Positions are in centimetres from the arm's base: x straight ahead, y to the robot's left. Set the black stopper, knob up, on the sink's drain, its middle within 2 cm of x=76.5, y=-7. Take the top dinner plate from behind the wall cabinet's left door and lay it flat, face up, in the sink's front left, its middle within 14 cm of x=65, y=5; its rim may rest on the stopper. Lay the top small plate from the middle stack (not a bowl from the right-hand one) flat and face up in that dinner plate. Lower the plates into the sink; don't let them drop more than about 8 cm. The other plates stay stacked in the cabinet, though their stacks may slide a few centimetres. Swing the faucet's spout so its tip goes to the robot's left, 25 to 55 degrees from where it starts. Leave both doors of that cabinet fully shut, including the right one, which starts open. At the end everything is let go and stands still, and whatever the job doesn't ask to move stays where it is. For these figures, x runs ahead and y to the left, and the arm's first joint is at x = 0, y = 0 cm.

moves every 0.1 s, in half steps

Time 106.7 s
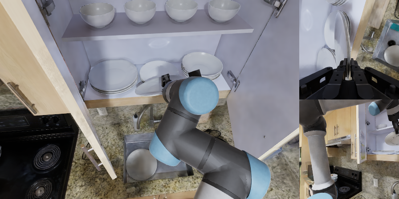C548 R512610356486571569532569436006

R446472366494472505494
R452476392497478505494
R463484422498484504494
R475492450498490504494
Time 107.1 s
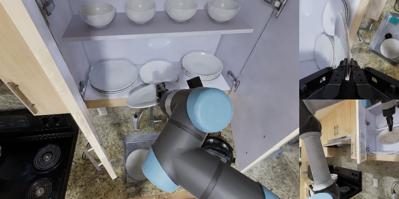C548 R507606342479572566538569438006

R485498471500494503494
R493502485
R497504493
R497506497
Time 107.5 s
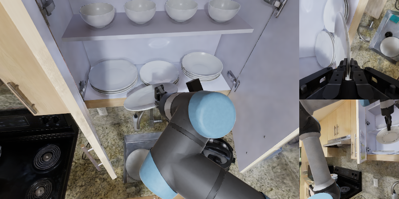C548 R506606340477571566539569439006

R499506498
R499506498
R499504498
hold
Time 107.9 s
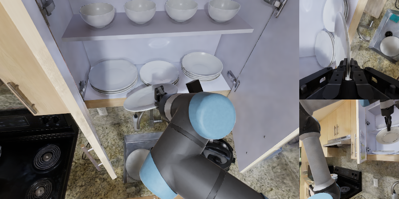C548 R505606339477571566538569439006

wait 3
R505518506499498498494
R519572518493490495494
R536650532490480490494
R548738541486466486494
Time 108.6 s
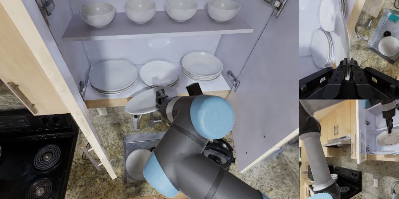C548 R507614341475573563542567439006

R540712534488470489494
R537770527487462487494
R524706517490470490494
R517758502488462489494
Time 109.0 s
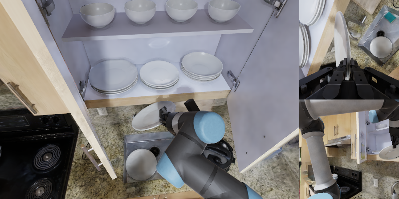C548 R512643345471578556553562442006

R505794483488456489494
R499742480491464492494
R487756464491460492494
R476734455492462493494
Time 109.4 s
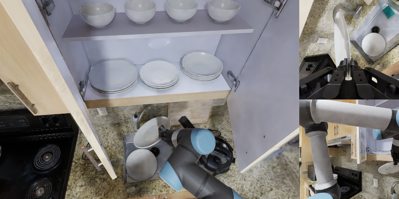C548 R512670343466581548563557448006

R475696456493468495494
R481640467495478497494
R487586477496486498494
R496546488497492500494
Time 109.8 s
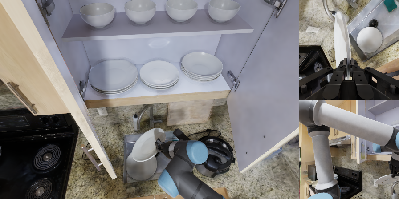C548 R509693338462583541571555455006

R498522494
R500512497
R502506499
hold
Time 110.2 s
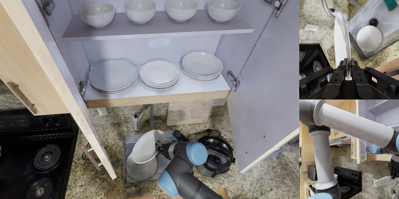C548 R509694338461583540571555456006

hold
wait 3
R502502506
R505516519
R513538541500496500494
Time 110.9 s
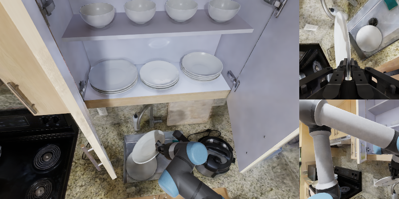C548 R509696338461583540571555456006

R520564566498494501494
R524598591500490503494
R526634612498486504494
R523672628498484504494
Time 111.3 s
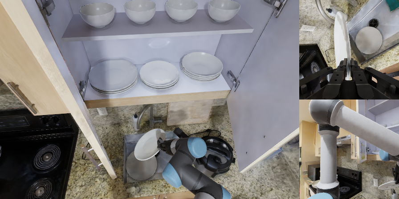C548 R512707348458583537572555458006

R515710637497482505494
R507672607498486504494
R495700605498484504494
R481728598497484505494
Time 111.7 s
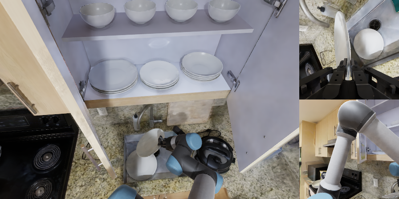C548 R514727360455583534573556461006

R482686576498486504494
R468720572497484505494
R455748562497484505494
R458700547498486504494
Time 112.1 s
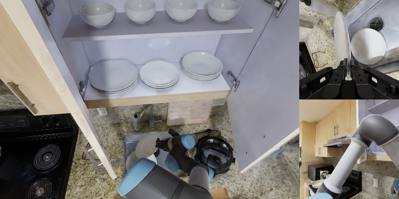C548 R512753370451582529574557464006

R445728537498486504494
R434742523498486504494
R444692514498488504494
R434704502498488504494
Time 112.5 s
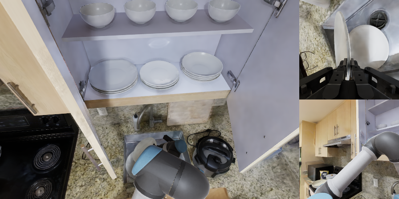C548 R505783374448582525575558468006

R431702491498488504494
R429700483498488504494
R433680477500488503494
R445638480500492503494
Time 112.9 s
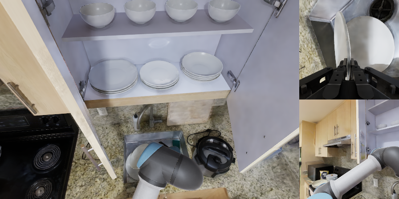C548 R497807372445581521576559471006

R462590485500494500494
R475552492
R485526497
R493512501
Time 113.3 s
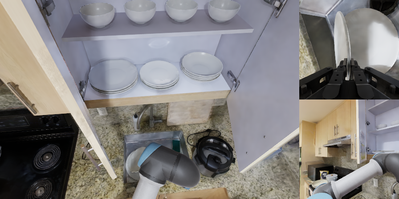C548 R494815370445581520576559472006

R494504502
R497502503
hold
hold
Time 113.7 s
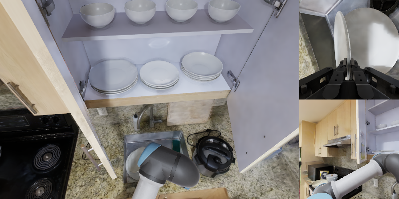C548 R493816370445581520576558472006

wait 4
R499510498
R497520500
R494530499
R493536501
R492540499
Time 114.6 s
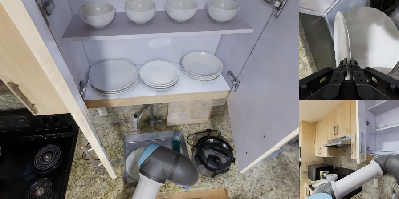C548 R493819370445581520576558472006

R492542499
R497540497
R503540495
R511538494
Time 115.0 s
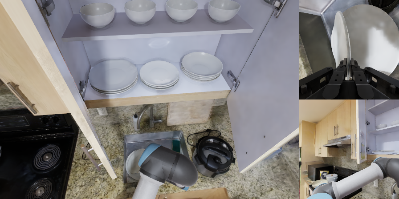C548 R492823370445581520576558472006

R515536493
R518538493
R519540492
R521544491
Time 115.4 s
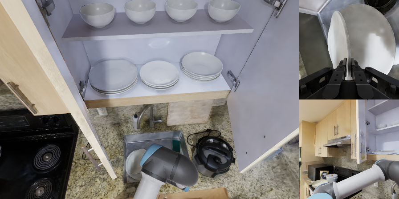C548 R494828370445581520576559473008

R520546489
R518540491
R517542489
R517542489
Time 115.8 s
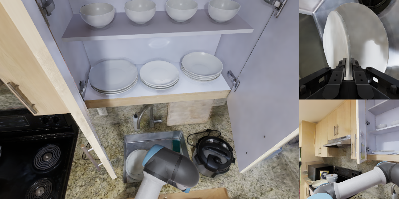C548 R496832369445581521576559473010

R514538492
R514540492
R514542492
R511538491
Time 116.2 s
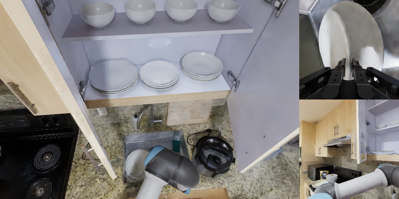C548 R498837369445581521576559473012

R512540490
R512542490
R511536491
R511536491
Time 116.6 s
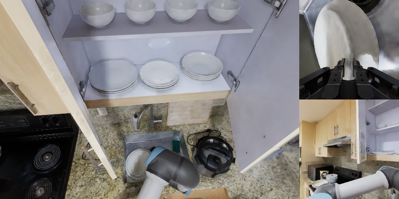C548 R499841368445581521576559473014

R509536492
R509536492
R509538492
R508530494
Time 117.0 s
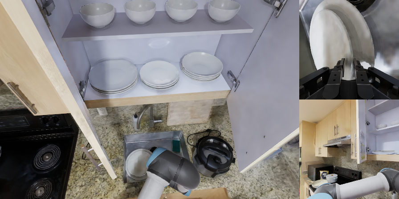C548 R500844368445581521576559473016

R505522493
R505516493498500501516
R503510495498500501516
R503508495498500501515
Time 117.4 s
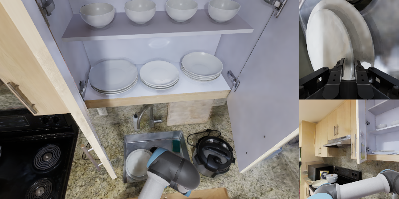C548 R500846368445581520576559473019

R501506494498500501515
R502504496500500500509
hold
hold
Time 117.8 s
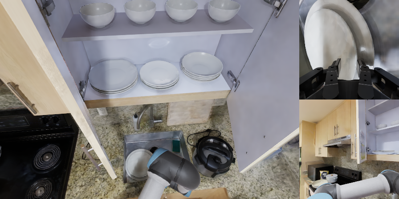C548 R500847367445581520576559472032

hold
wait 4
R506496498
R512494496
R518492493
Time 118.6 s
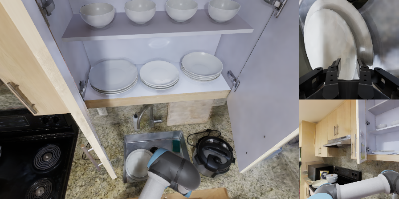C548 R501847367445581520576559473032

R523490494
R525490493
R528488493
R528480493
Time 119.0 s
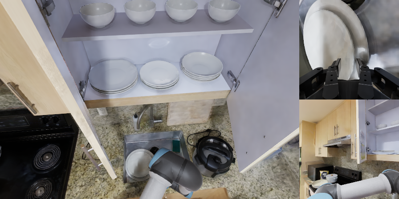C548 R503846365445581520576559473032

R529472492
R529466492
R529460492
R528444493
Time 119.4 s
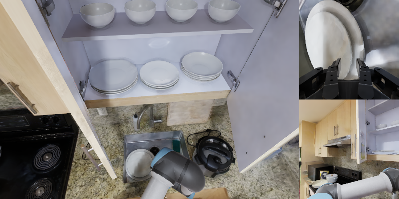C548 R506843364445581520576559473032

R526426494
R525412496
R523404494
R517424496
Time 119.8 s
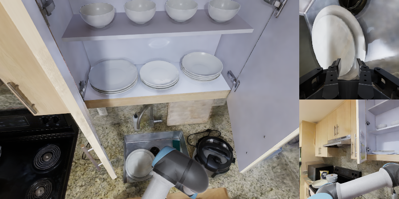C548 R509834363445581520576559473032

R513446497
R507468499
R506482501
R503490500
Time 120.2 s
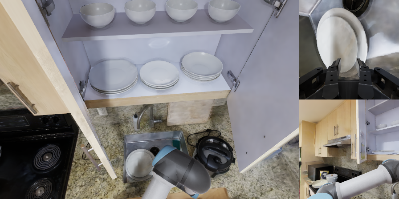C548 R511828363445581520576559473032

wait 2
R498506501
R498506501
R498506501
R498506501
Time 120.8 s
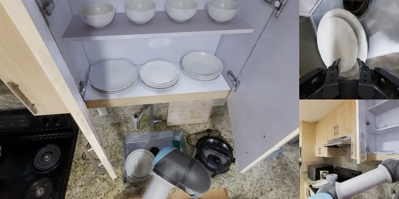C548 R511828363445581520576559473032

R497506500
R497504500
hold
hold
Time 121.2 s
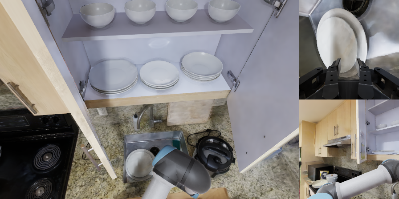C548 R511828363445581520576559473032

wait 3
R499454496503514503500
R499408493505530506500
R497364490508544507495
R498334488509554508495
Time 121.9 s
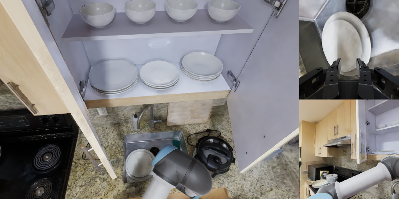C548 R510820362446579527572561466032

R500318487510558510492
R500358490509546508490
R501354489509546508500
R500350487509548508494
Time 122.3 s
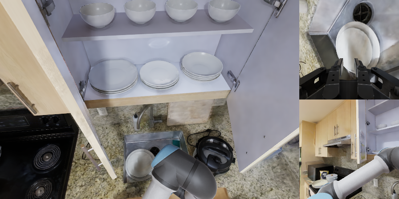C548 R510801361450576541561564454023

R500336487512552508500
R499322486513556510500
R501358489511544507500
R500354487509546508500
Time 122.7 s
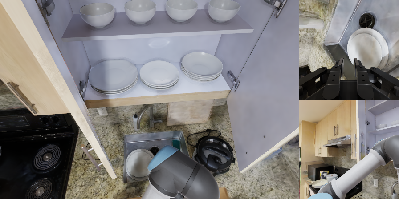C548 R509783360458573554548569445021

R497352487509546508494
R493340485512552508494
R482336481513552510491
R472334479515552509490
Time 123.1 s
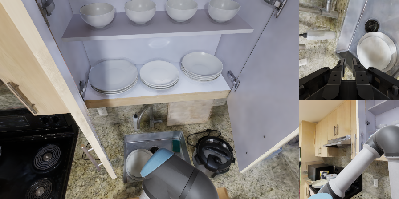C548 R508765358467569565534572440015

R456340474515550509495
R443348471516546507495
R425358468518542506500
R413368465518540506500
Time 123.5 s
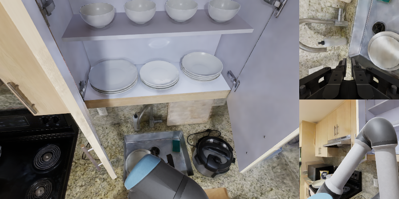C548 R502747355479564574520577439010

R396378461519534505500
R382388459519532505500
R396412463518524503500
R414434469515518503500
